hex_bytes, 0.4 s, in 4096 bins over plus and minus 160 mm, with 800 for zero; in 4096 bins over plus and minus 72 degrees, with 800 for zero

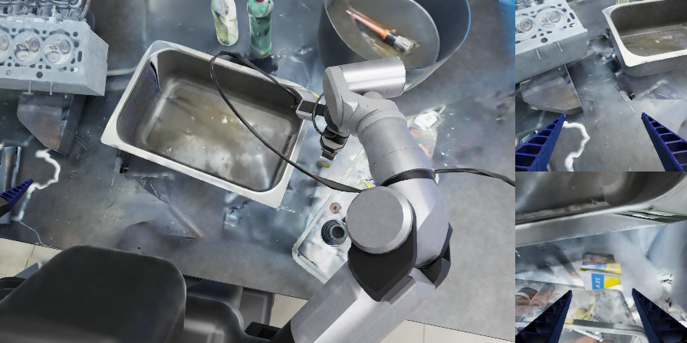R 185 745 264, 0 100 0, 47 0 88, 79. L -568 657 170, 43 57 70, 85 2 -53, 103. Camera 874, -2 97 24, 100 2 0

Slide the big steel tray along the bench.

8E17227137D27ED5A939F800800800800800800000
